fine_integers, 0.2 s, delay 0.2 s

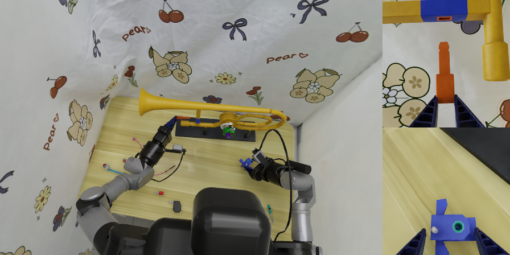R 409 -204 73, 46 53 -71, 75 -66 0, 54. L 562 151 177, 87 -50 1, 1 0 -100, 19. Camera 20 56 1292, 41 2 -91, 7 -100 1
40914,-20350,7279,-24079,-10902,-9884,5394,56170,15149,17650,-9105,15750,-15858,1935

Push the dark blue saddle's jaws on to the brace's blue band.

41085,-20136,7048,-24066,-10926,-9885,1372,56159,15140,17636,-9118,15737,-15866,0
